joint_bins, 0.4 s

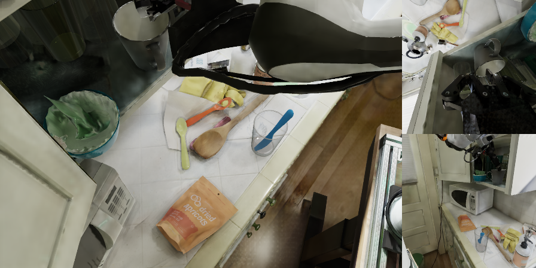R joints -4 -8 7 -111 -23 132 61, 643 -23 476, 49 -28 -82, 69 71 17, 42. Camera 432 353 870, 17 -42 -89, -93 -36 0

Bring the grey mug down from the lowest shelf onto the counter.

127 131 128 126 126 132 130 121
